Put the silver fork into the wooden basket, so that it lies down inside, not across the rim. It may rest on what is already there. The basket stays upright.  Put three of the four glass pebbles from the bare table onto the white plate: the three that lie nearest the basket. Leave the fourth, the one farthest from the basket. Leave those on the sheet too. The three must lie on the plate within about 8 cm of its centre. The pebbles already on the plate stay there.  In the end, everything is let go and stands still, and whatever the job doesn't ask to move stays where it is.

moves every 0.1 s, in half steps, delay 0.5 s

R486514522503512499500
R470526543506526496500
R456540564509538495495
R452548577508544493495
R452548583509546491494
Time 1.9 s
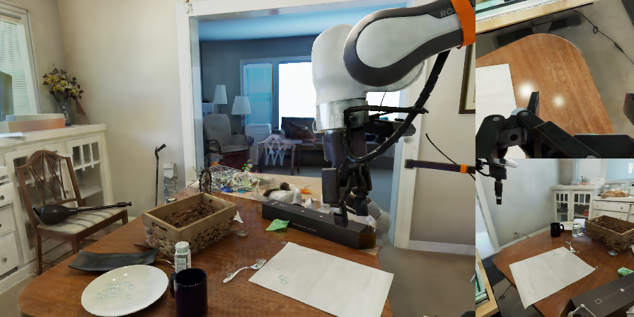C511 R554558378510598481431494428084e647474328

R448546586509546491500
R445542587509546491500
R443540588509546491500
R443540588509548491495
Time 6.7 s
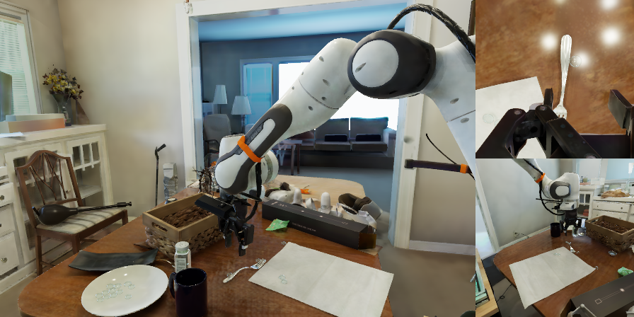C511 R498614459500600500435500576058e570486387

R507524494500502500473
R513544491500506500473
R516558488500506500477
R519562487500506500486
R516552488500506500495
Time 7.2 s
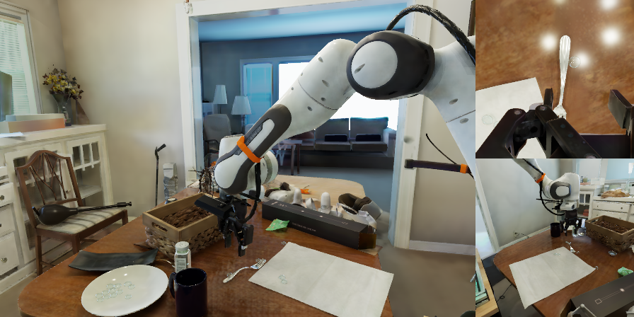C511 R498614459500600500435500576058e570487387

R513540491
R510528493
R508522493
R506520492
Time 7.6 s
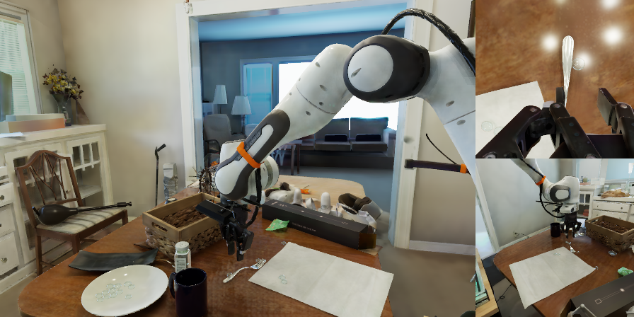C511 R499619458501600499437501577034e569488388

R506514492
R505514494
R505516494
R505514494
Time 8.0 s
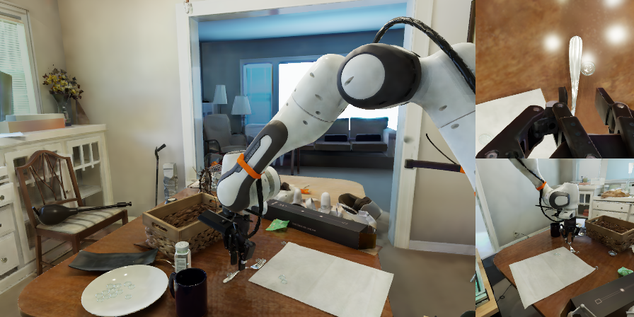C511 R500626458501600499438501579032e567491390

R505512494
R504508495
R504504495
R504502495502500501468
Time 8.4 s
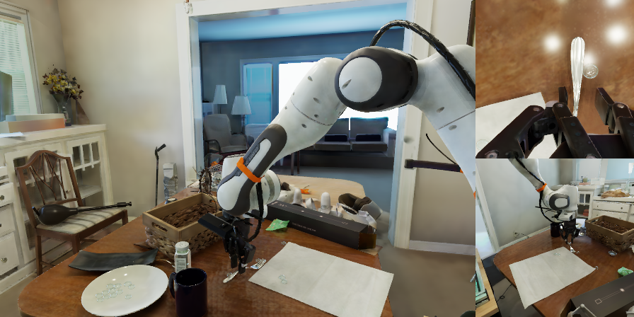C511 R501628457501600499438501579032e566492390

R504502495502500501468
R504502495502500501472
R505502494502500501481
R504500495502500501490
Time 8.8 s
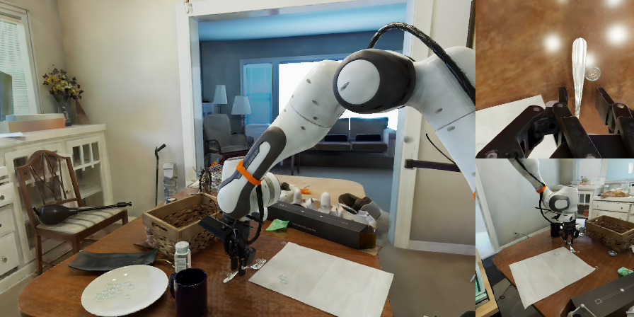C511 R501629457501600499438501579032e566493390

R507500494500500500491
R507500494500500500491
R507500494500500500491
R507500494
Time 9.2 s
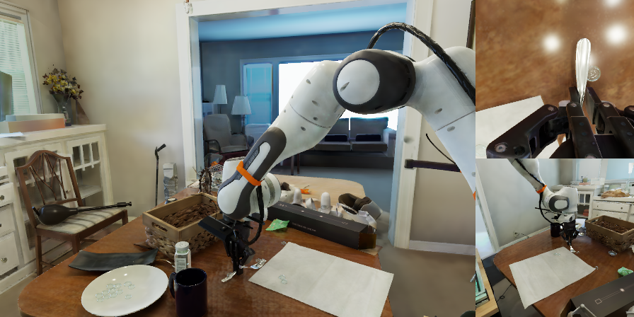C511 R500630457500600500438501579009e566493390

R507500494
R506500496
R503500497
hold
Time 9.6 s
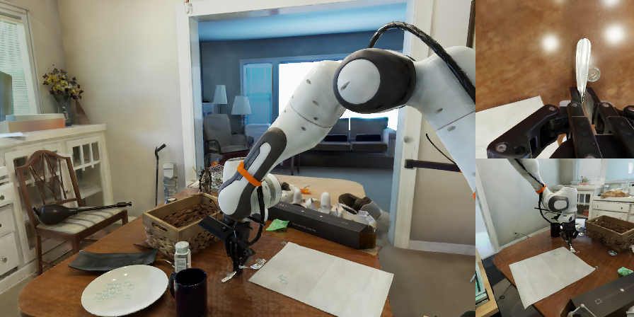C511 R500630457500600500438500579008e566492390

hold
hold
hold
R495472506
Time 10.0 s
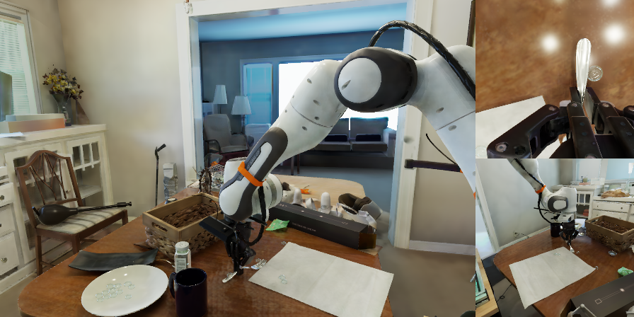C511 R501630457500600501439499579008e566492390

R488444512
R466412537510502507491
R442386562520502513491
R422376581527504519491
R411380591530504520491
R406390598532504521491
R404398602532504521491
R402402605532504521491
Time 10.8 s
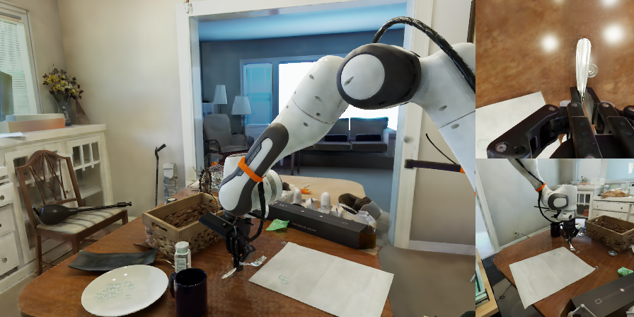C511 R500625458499600502439498579008e567490389

R399404608532504521491
R402422605530504520492
R405440600527504519491
R408454597525504518491
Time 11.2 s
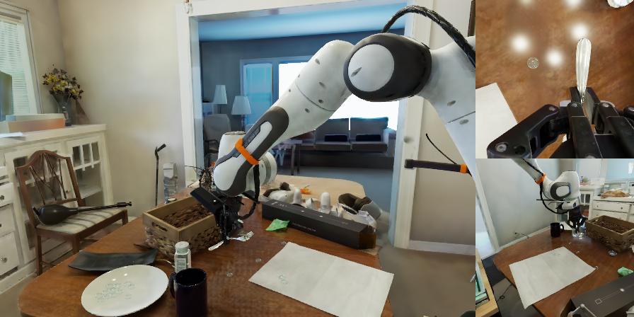C511 R489608469489598514442482579008e569487386

R408476597526502516491
R405488600526502516491
R403500599526502516491
R400508600526502516491
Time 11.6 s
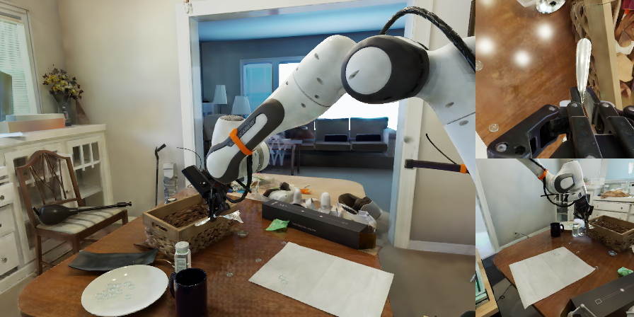C511 R478595481480594527447466577008e567488386

R404512597526502516491
R409512591524502515491
R418508579520502513491
R428504568518500513491
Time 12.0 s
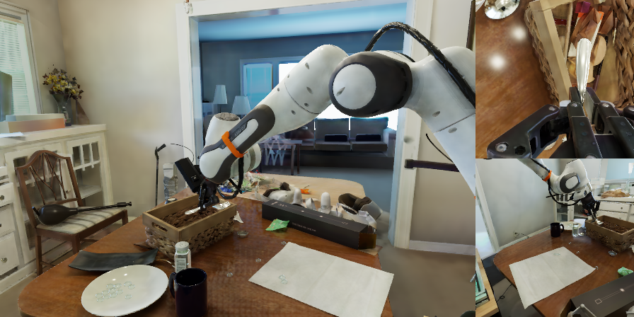C511 R469591491473589536451455575008e563494389

R435498561517500512492
R443496553515500511492
R450494548513500510492
R457494542513500510491
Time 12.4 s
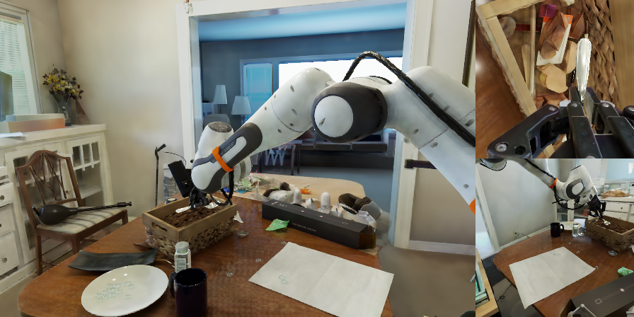C511 R460594501469584544456446571008e557505393

R460494539511500509491
R461494537511500509492
R464492536511500509491
R465492535509500509492
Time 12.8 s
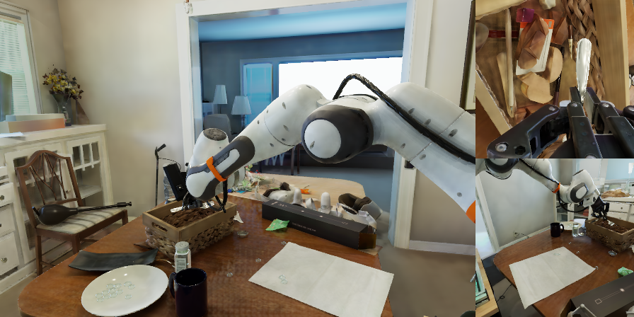C511 R454596507466581548458441569008e554513396

R472492529508500506491
R475490526508500506491
R479490521506500505492
R480490520506498505491
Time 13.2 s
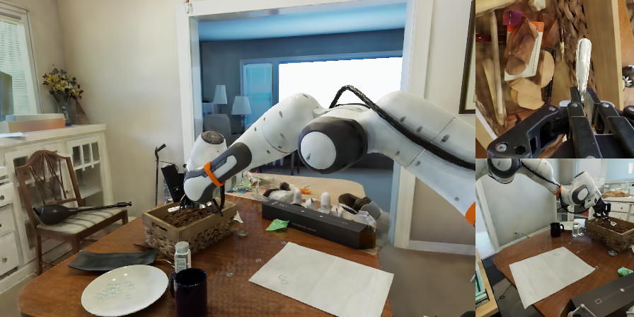C511 R451596510465579550459439568008e553518397

R481490518505498504491
R482490516505498504492
R485490515505498504491
R487488514
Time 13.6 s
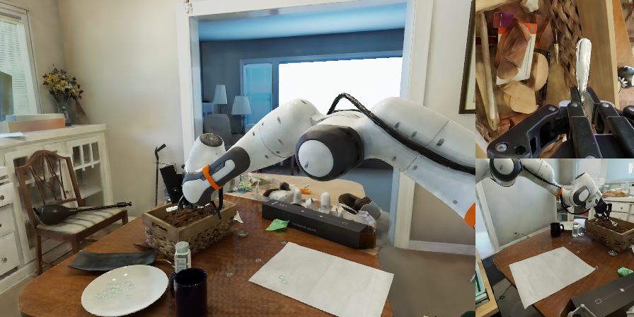C511 R449597511464578552460437567008e552521398

R490488508
R493490506
R496494500
R497498497
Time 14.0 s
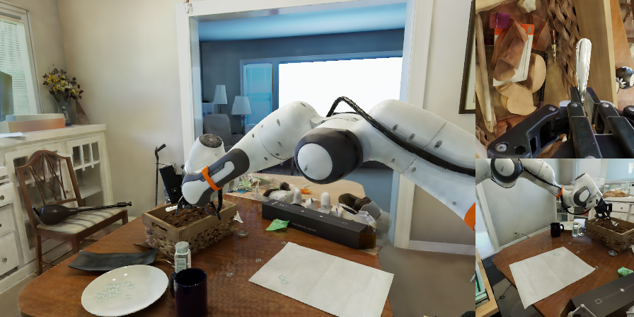C511 R449597512463577552460436566008e552523398

R500500496
R500500496
hold
hold
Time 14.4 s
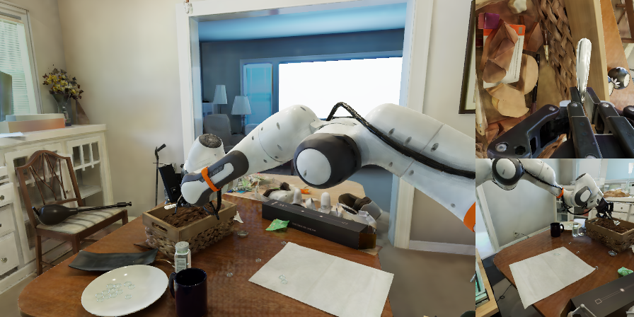C511 R447595514462575554461434565008e551525399

hold
hold
hold
hold
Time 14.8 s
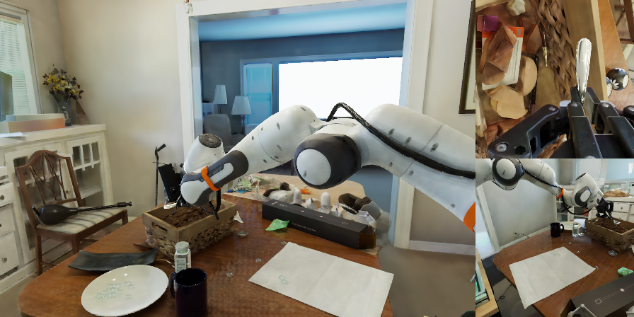C511 R447595514462575554461434565008e551525399

hold
R499528506
R494556513
R491576520500502500492
R488570521
R485556519
R485540515
R484532512
R485532509
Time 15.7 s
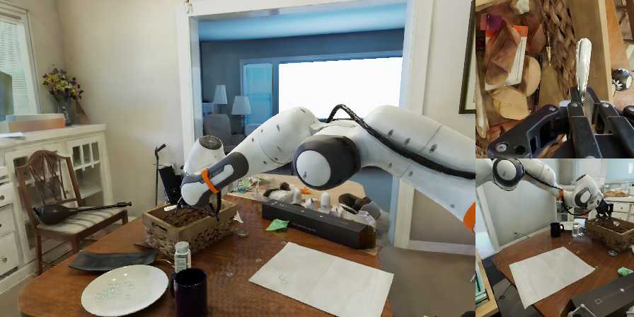C511 R447599514462576553461435565008e551527400

R486532507
R487526505
R489522504
R490520502
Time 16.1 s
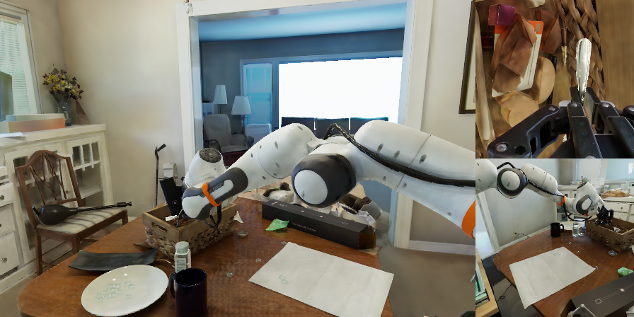C511 R447608516463576553460435565008e551536402

R491520500
R491516500
R491518500
R491518500
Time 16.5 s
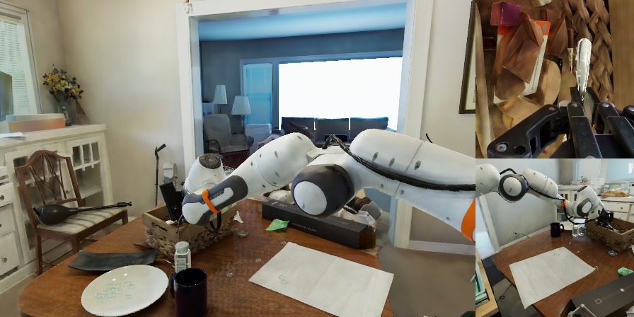C511 R446612517462575554460434564008e551541402

R492516499
R492516499
R493510497
R493508497
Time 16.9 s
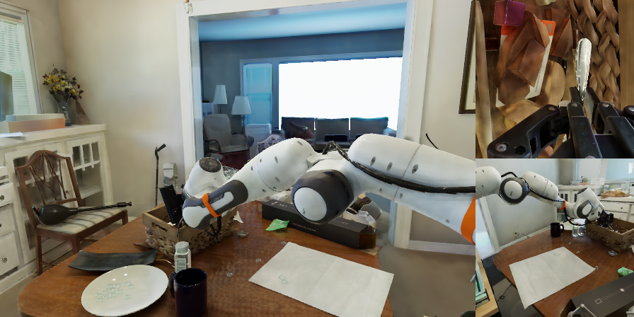C511 R446614517462575554460434564008e551544403

R493504497497504501514
R493504497497504501511
R493504497497504501510
R493506497497504501500
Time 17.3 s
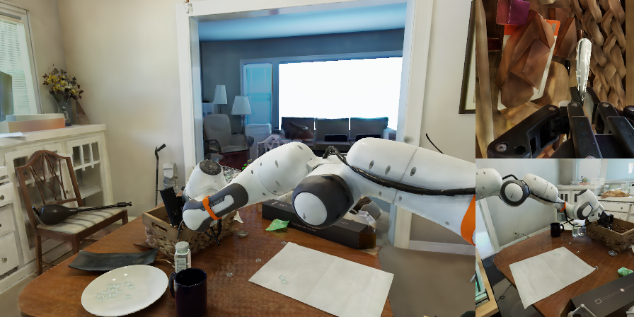C511 R446616517462575554460434563008e552546403

R495506498
R496506498
hold
hold
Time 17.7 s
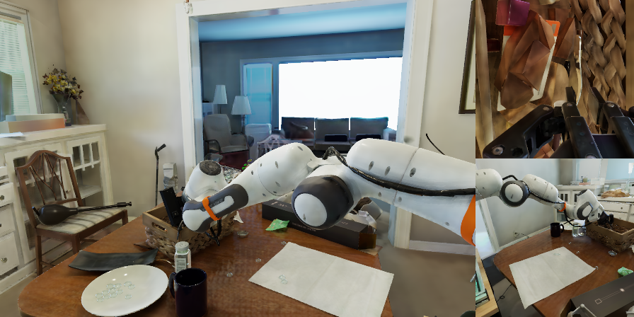C511 R446616517462575554460434563017e552546403

hold
hold
R499498497
hold
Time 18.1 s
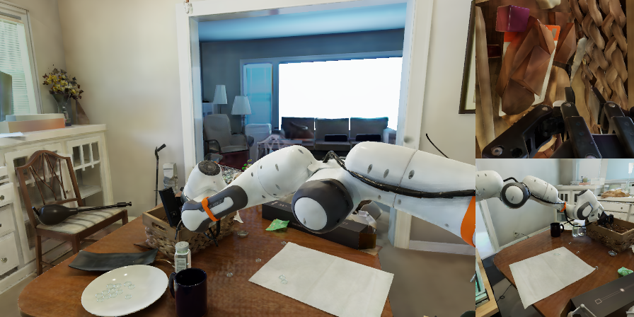C511 R445617517462575553461434565018e552548403

hold
hold
hold
hold
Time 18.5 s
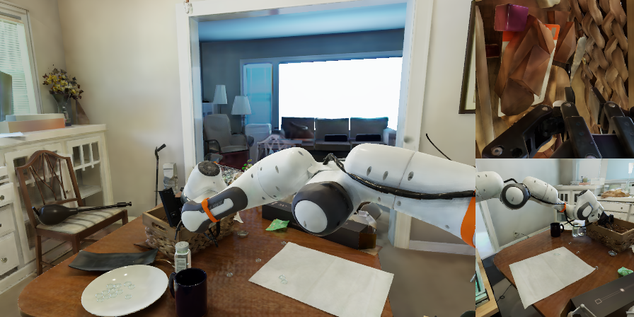C511 R445617517462575554461434565018e552549403

R503456499
R503412499
R504386495499494493500
R509376491499486487500
R514390482501474474500
R515408476502464466500
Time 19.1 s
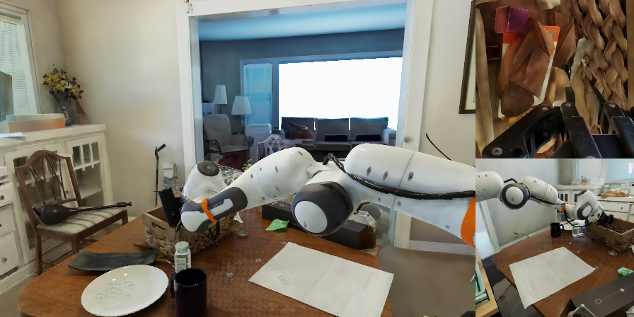C511 R445616517462575554461434564018e552548403

R516424470502456461500
R518430469503452460500
R528436462505450460500
R537440457505448460500
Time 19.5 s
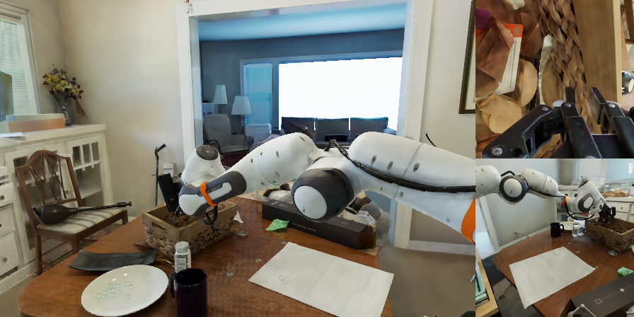C511 R444601519462574555459433562018e551541403

R547454444505448460500
R555464431503446460500
R560476420502444461505
R564484410500444461505
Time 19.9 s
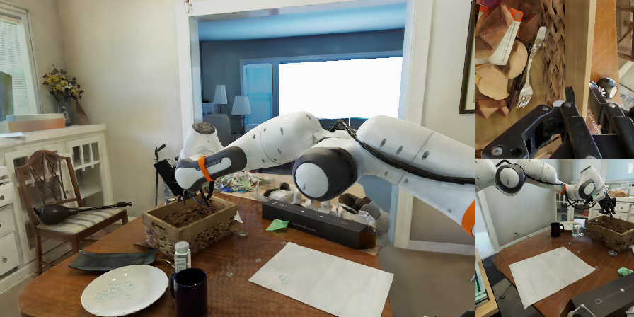C511 R445589516466580550438441552018e552531402

R569490406499442462500
R569494404501442463500
R570496402500442465500
R570496402500440465500
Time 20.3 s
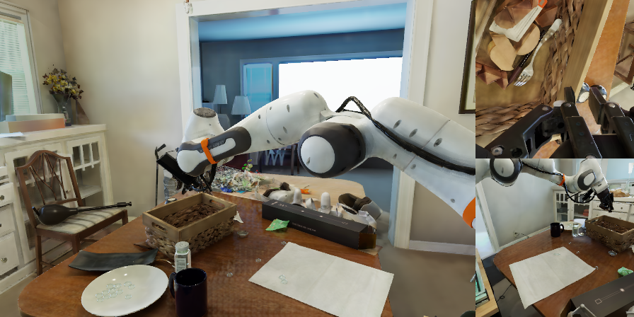C511 R450582512469583546419452534019e554520400

R570496402500440467500
R569494404501438470500
R569492404501438470500
R569492404501438470500
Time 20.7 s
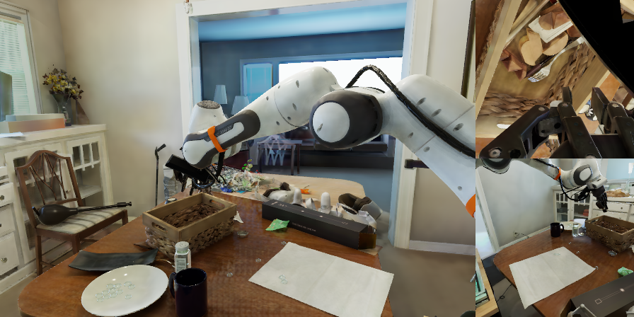C511 R457581504473588540407466513024e559507397

R569490406500438471504
R567490405500436471500
R568490408499436473500
R569492410500436476500
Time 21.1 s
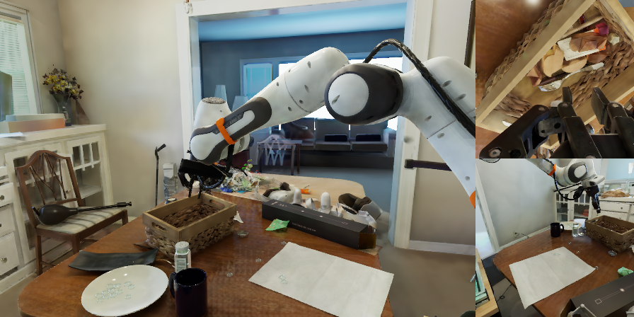C511 R464581494477592533403480489024e564497393

R568498412500436476500
R567502414499434478500
R564512417499434478500
R560520420498434479500
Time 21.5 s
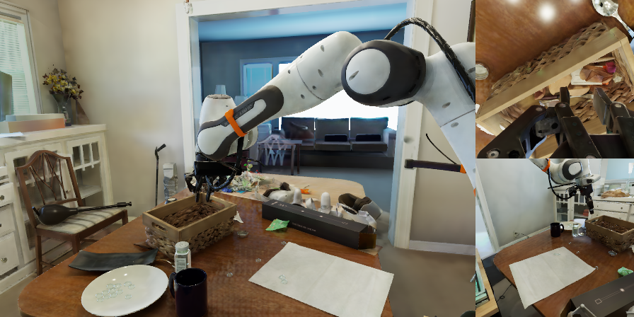C511 R472582483482595526407492464028e570489390

R555532426497434481500
R551542431497434481500
R544550441497434483500
R536556448496434485500
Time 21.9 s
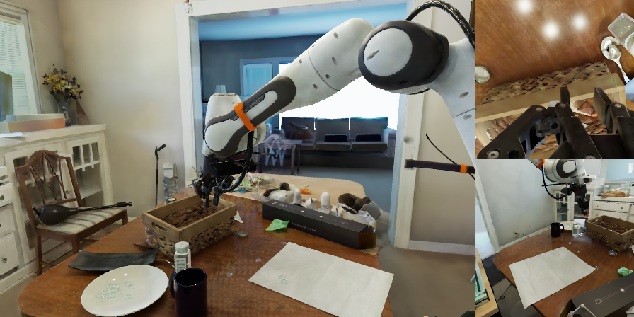C511 R480583474486597520420501440028e575484387

R530560458495434487500
R523564464493434486500
R516570470492434488500
R511570476493436490500
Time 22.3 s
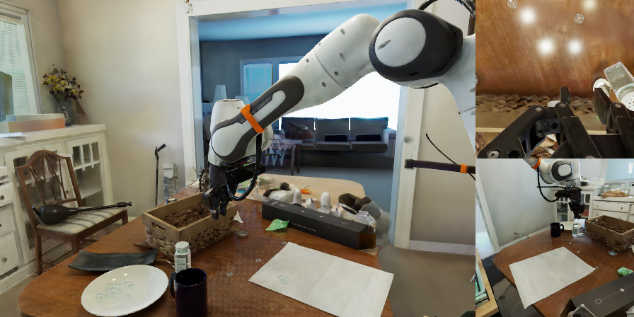C511 R487589465490599513440505420028e578481385

R505552485496450494500
R500546489498460495500
R497538492499466497500
R494532495498470499500
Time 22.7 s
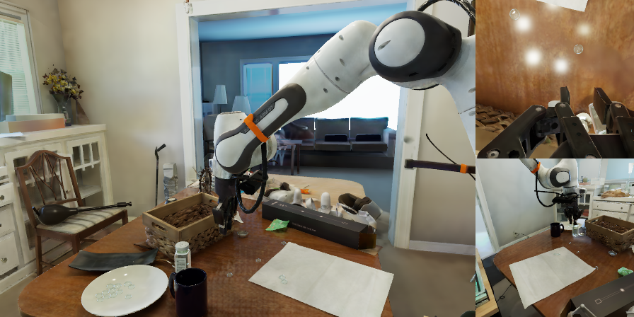C511 R492598459495600507465505406028e578482387

R491528496500472500500
R489524500502476501500
R488520501502478501500
R487518501501480503500
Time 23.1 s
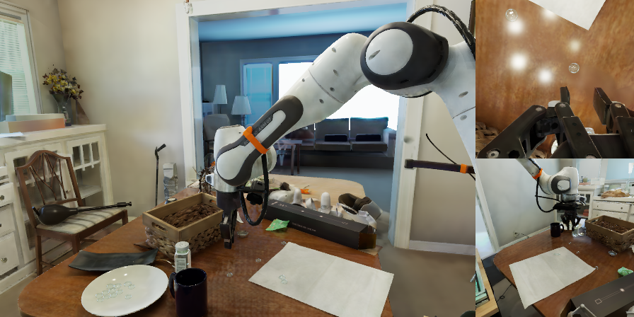C511 R494607457498600502483502401028e577485390

R486518502501480503500
R486518502501480503500
R485514504503482503500
R483508503503484503500
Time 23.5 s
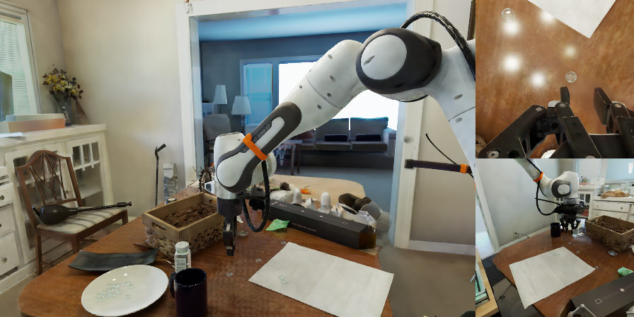C511 R495613456501600500492500400028e576487392

R483502503505486504500
R482498505504486506500
R483496503504486506500
R483496503504488506500
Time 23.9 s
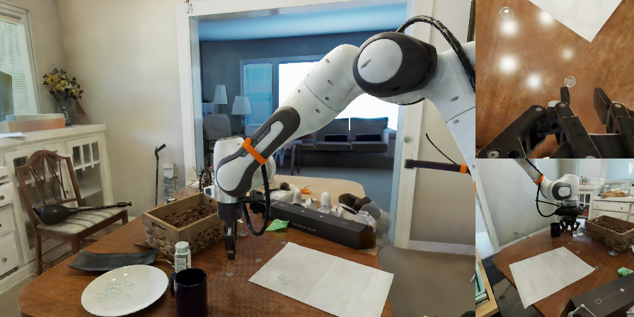C511 R496616455502600499496499400028e575488393

R486498502503490503500
R491500500501494503500
R496502500
hold
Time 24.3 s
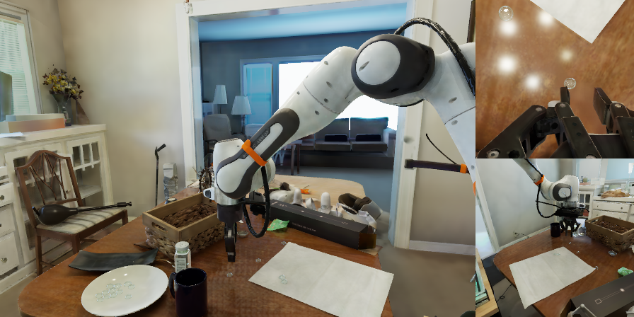C511 R496617455502600498497498400028e575489394

hold
hold
hold
hold
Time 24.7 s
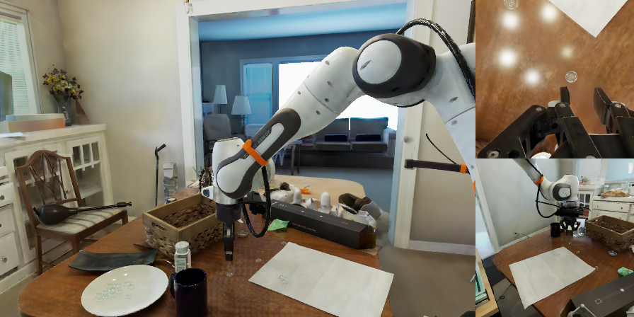C511 R494616455500600500502500400028e575489395

R500522500
R502538501
R502552501
R504554502
R505546504
R506536507
R504526506
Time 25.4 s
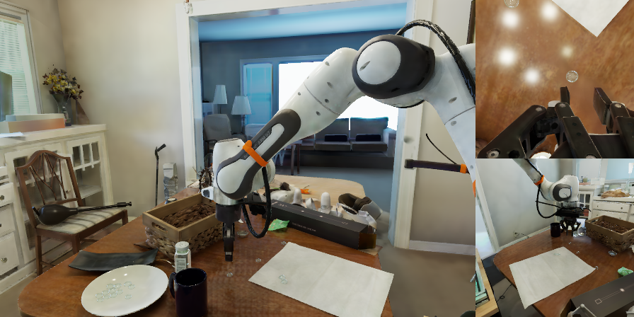C511 R494617456499600500503500400028e575490395

R503520508
R502518505
R502514505
R502514505
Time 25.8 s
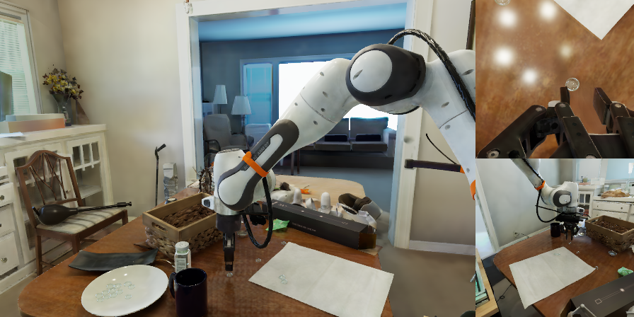C511 R494624455499600499504499400028e574493398

R502514505
R504512506
R502510505
R502506505
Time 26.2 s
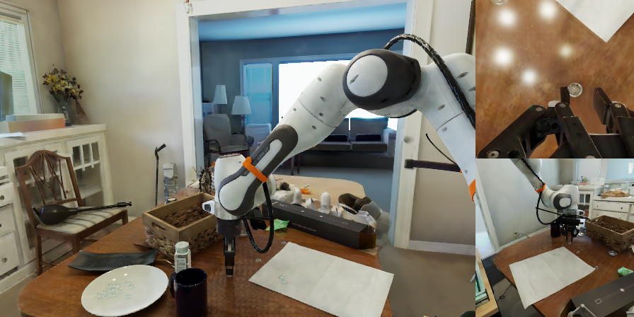C511 R494628455499600499504499400028e573495399

R502504505
R503502503
R503502503
hold
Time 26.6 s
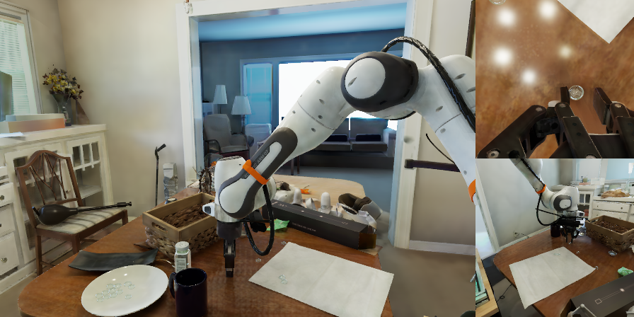C511 R494629455499600498504498400028e573495400

hold
hold
hold
hold
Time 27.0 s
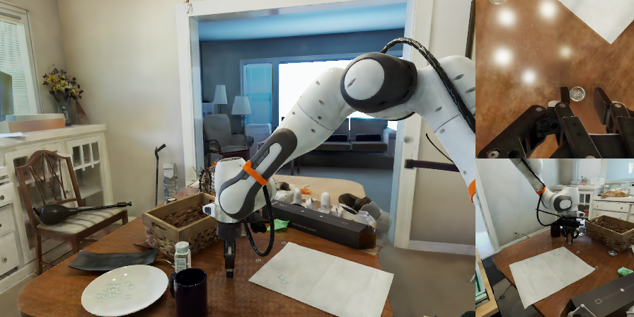C511 R494630456499600499504499400028e572496400

hold
hold
hold
hold
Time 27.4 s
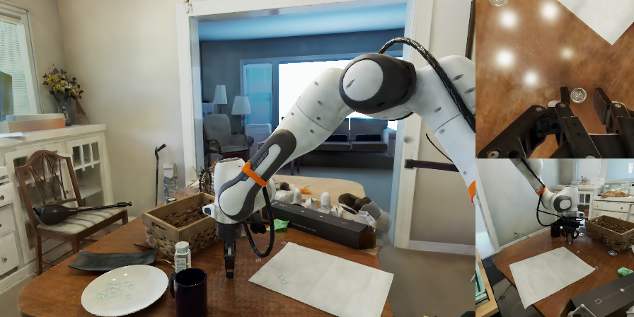C511 R494630456499600499503500400028e572496399

hold
R500500500
R500504500
R500504500
R500504500
R500504500500500500472
R500504500500500500472
R500504500500500500475
R501504498500500500485
R500504500500500500486
